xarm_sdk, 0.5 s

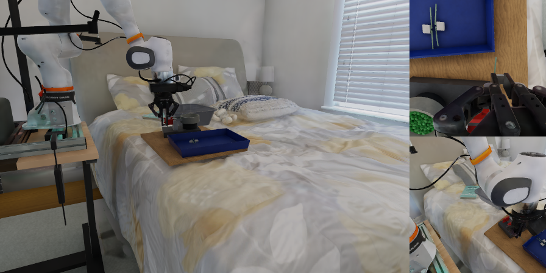R 412 -192 108, 2 2 -100, -100 8 -1, 15. Camera 164 -1309 344, 35 90 -25, 93 -36 0
arm.set_servo_cartesian([412.0, -191.5, 108.0, -179.2, 1.2, -94.8])
arm.set_gripper_position(149)

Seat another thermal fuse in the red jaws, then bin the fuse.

arm.set_servo_cartesian([379.1, -117.8, 115.5, -178.7, 1.1, -98.4])
arm.set_gripper_position(0)
